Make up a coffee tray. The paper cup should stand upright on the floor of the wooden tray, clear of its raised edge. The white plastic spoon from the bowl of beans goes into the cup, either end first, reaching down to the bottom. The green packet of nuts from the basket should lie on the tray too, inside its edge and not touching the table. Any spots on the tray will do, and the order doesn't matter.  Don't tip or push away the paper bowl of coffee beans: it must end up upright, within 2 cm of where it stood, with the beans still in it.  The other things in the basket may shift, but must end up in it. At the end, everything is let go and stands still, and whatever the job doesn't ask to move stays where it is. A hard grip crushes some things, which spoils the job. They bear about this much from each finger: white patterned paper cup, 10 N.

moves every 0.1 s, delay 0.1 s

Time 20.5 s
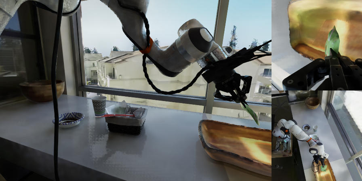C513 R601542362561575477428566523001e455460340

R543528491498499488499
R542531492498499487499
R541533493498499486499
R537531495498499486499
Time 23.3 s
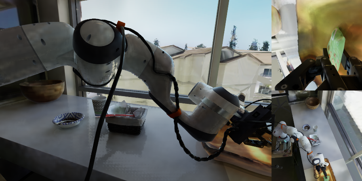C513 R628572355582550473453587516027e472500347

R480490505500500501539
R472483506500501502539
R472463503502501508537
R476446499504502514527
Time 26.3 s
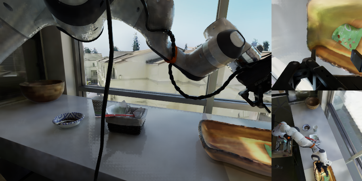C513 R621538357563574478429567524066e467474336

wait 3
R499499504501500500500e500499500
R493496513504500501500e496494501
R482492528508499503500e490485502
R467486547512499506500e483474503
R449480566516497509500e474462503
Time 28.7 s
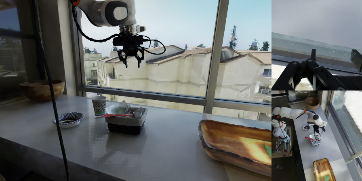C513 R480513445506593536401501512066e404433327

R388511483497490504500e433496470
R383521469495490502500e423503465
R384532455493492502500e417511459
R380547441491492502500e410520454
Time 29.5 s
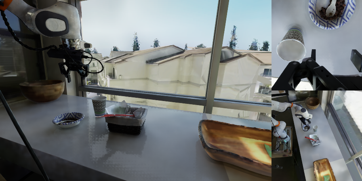C513 R417537422491597522400491502066e367438307

R469551430494501493500e431547456
R485545434495502492500e436551458
R498536443497503491500e444550463
R505526455499503491500e454547469
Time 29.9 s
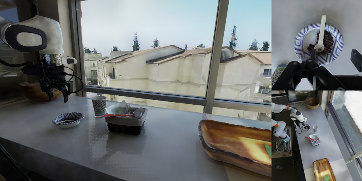C513 R409555400494599514401493508066e352448297

R507516469500502492500e464540476
R505507483500500494500e474530483
R501499496501497495500e483520491
R497494505501496497500
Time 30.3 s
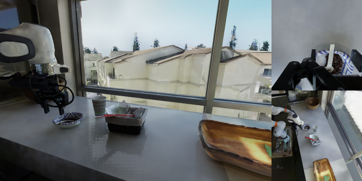C513 R412561389500599513401498514066e344456291

R494493510501495498500
R493493511501495499500
R493494512500495499500
R493494511500495499500
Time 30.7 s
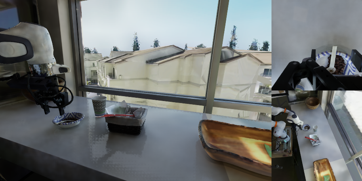C513 R412561389501599513401499514066e343458289

R493494511500496499500
R495494510500497499500
R498496507
R500498503
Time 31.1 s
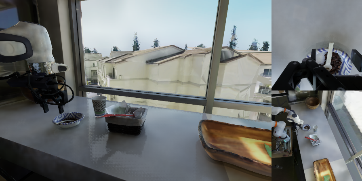C513 R410559392502599514400500509066e342458290

R502500500
R503500499
R503500499
hold
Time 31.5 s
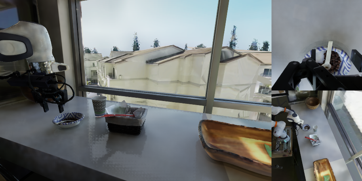C513 R411559392501599513400500510066e342458290

hold
hold
hold
R499506502500500500465
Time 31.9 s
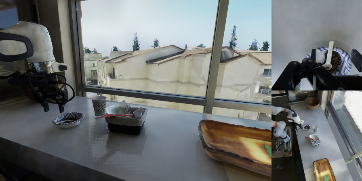C513 R411559392501599513400500510066e342459291

R499511503500500500465
R498520506500500500467
R499528508501500500478
R499532509501500500488
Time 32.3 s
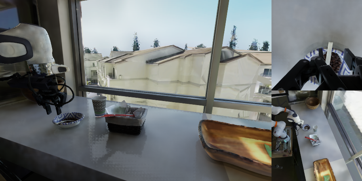C513 R410563392502599513400501510032e342458293

R499534508e515474537
R499532506e515476536
R500528506
R500523506
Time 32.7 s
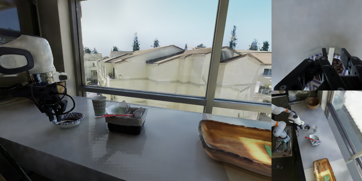C513 R410572393502599513400501510031e344453301

R500521506
R499515505
R499509504
R499505504501500501469
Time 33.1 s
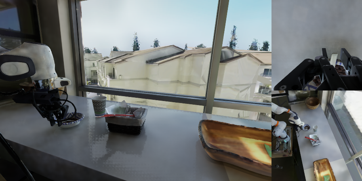C513 R410576394502599512400500510031e345451306

R500502505501500500469
R501501504502500500472e505496505
R501501504502500499482
R501502502501500500493
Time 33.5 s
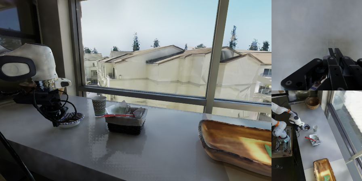C513 R409576395501599513400500510006e347449307

R501502501500500500494
R500501500500500500494
R500500500500500500494
hold
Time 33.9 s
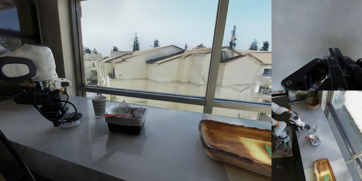C513 R410577395501599514400500510006e347449307

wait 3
R500492500
R500484500
R502467502498498499494
R504452503495495498494
R509443507491491494494
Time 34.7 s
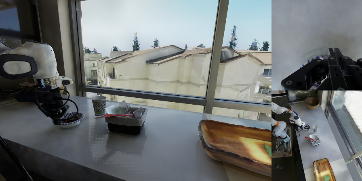C513 R410572396500599512400499506006e346450306

R513440511487488491494e478521499
R517441513484486489494
R521443514482486489494
R518458508486491492494
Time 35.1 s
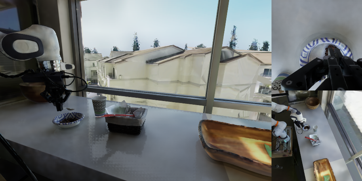C513 R414556401508600501401508490006e342454306

R512473503491495496494
R506487496494498498494
R503494492495499499494
R502495492496500499494
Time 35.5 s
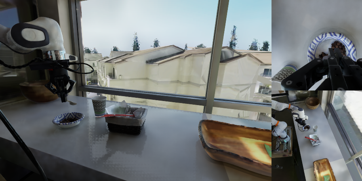C513 R416550403511599496402510485006e341454311

R501495493497500499494
R501495495
R501495497
R501496498
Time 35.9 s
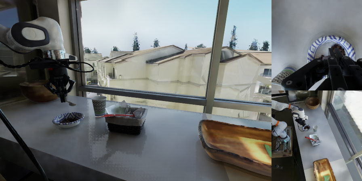C513 R416550402511599493402510484006e341454311

R500498499
hold
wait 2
R497498501500500500494e501499498
R491493504499496501494e507494495
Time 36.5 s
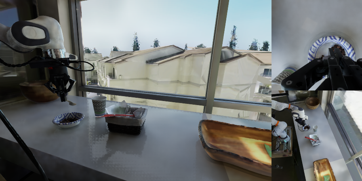C513 R417549402511599493402510484006e342454310

R484484508498491502494e517486491
R475474514497486504494e529476487
R469466518496481506494e544466485
R468460521495477508494e559457488
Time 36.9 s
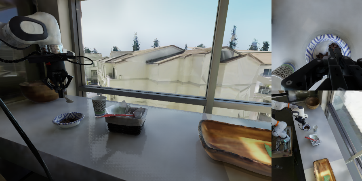C513 R412542403514599492404511473006e346451306

R474457522493474508494e573452494
R483457524491473508494e584450504
R496460526489473507494e592452517
R510467529487473505494e596457531
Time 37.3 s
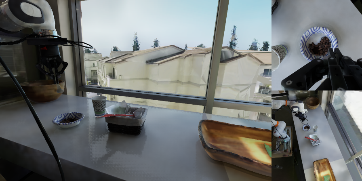C513 R408524408516598488416507447006e365440303

R525476532485474503494e596465545
R538487537483476499494e592474558
R548497541481478496494e583483570
R554506545479480492494e572493579
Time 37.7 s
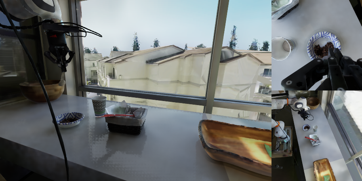C513 R420515414525595480427504431006e384433310

R557512548478482488494e558502585
R556516550479484485494e545510586
R552517550480485483494e531516584
R546515548481487482494e520520578
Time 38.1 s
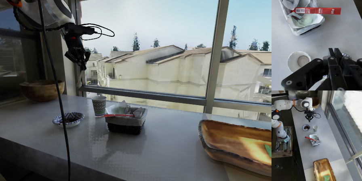C513 R442515425547582467439503421006e399433330

R539512544482489483494e511522570
R530510540485490485494e503522561
R520509534487492488494e499520550
R510509526490493492494e497516537
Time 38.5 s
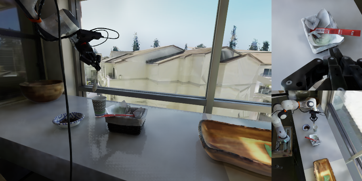C513 R453515433562569462444504417006e402436343

R502510519492494497494e497511526
R497511513494495500494
R495511509495496501494
R494512508495496502494
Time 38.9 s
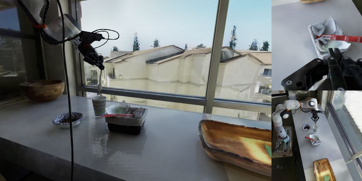C513 R455514436566564460445505416006e402438348

R493513508495496502494
R493514508495496502494
R494514507496496502494
R496510505497498502494
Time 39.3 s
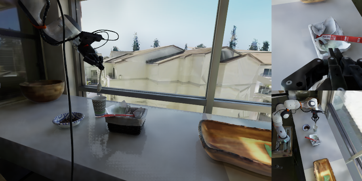C513 R454516437566564460447501415006e402439350

R499506503
hold
hold
R499498499
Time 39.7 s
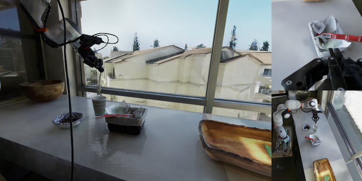C513 R454517438566563459448499414006e402440352

R498499499
R498500498
R498501497
R498501497
R498501497
R498501497
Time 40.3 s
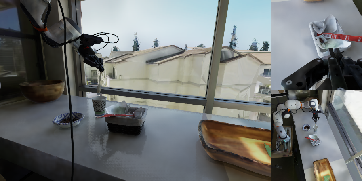C513 R454517439566564460448499414006e402440352

R499500498
R499500498
R499500498
R500501498
R500501498
R500501498
hold
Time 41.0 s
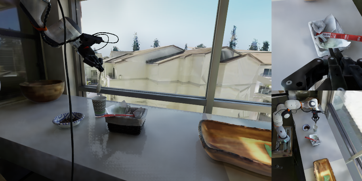C513 R453517438565564460448499415006e402440351

hold
hold
hold
hold
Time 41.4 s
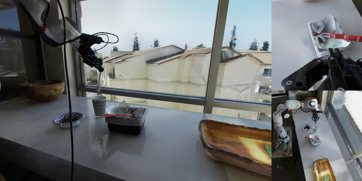C513 R453517438565564460448499415006e402440351

hold
R500511501
R500521501
R501535501
R501545502
R502544503
R503548503
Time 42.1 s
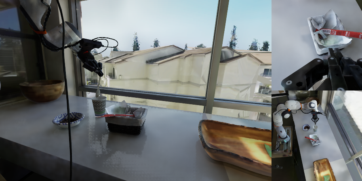C513 R453527437565564460449498414006e402440352

R503549504
R503543504
R503543505
R504543505
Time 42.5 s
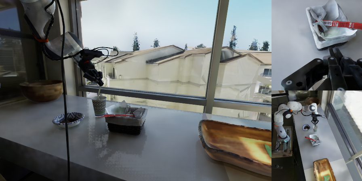C513 R452541437565565460449498414006e403443357

R504538505
R505533505501501497494
R506522505501501497494
R506512506502500497494
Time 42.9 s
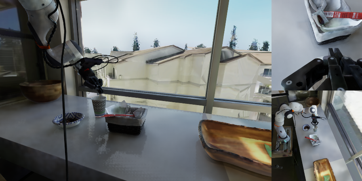C513 R452550436564565459448497414006e403445360

R507505506502500497529
R507502506502500497529
R507501505501500497528
R507501505501500497518
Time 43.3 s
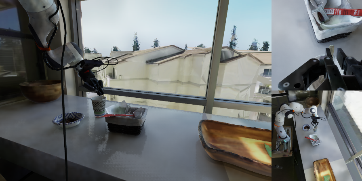C513 R452550437564565460448498414031e403445361

R507501505501500497508
R505502504
R503502503
R501502503
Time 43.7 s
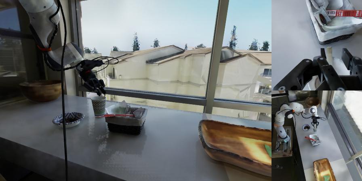C513 R453551437566564460448500414035e403446361

R500500503
R500499503
R500498502
hold
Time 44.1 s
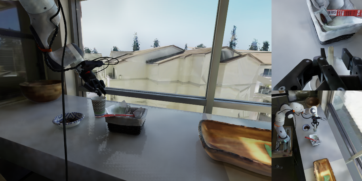C513 R453551438566564460448500414035e403446361

R495498503
R490498505
R481496510
R473495513
